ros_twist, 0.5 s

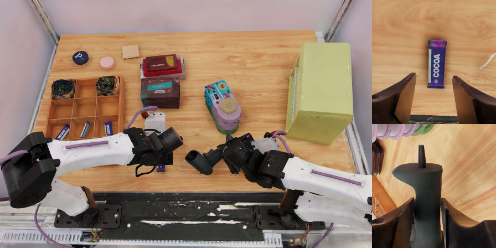R 186 -114 82, 70 15 -70, -58 -45 -68, 35. L 181 95 54, 53 1 -85, 3 -100 0, 49. Camera -187 -27 936, 48 3 -88, 1 -100 -3

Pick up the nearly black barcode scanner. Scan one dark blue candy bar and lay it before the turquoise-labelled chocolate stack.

right_twist: {linear: {x: 0.000, y: 0.001, z: 0.001}, angular: {x: 0.00, y: 0.00, z: 0.00}}
right_gripper: {position: 0.000}
left_twist: {linear: {x: 0.002, y: -0.008, z: -0.009}, angular: {x: -0.01, y: -0.01, z: -0.01}}
left_gripper: {position: 0.049}
